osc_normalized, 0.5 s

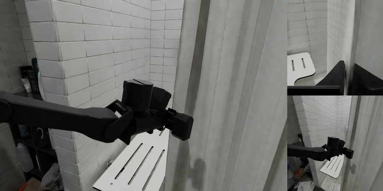R 607 153 246, 90 39 -20, 40 -92 0, 1. Camera 348 -258 481, 33 88 -34, 94 -35 0

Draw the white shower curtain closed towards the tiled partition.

[-0.561, 0.543, 0.010, -0.005, -0.010, 0.166, 1.00]
